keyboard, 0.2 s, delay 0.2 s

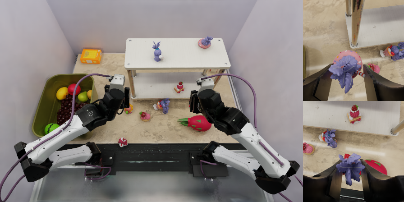R 207 686 381, -15 55 82, 99 2 16, 33. L -137 692 413, 13 44 89, 99 -2 -14, 53. Camera 954, 1 87 49, 100 -1 0

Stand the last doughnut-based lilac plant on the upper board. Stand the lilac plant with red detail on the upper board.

R> d27 r42 w29 k1 e3 x33 L> d12 r47 w20 e5 x41
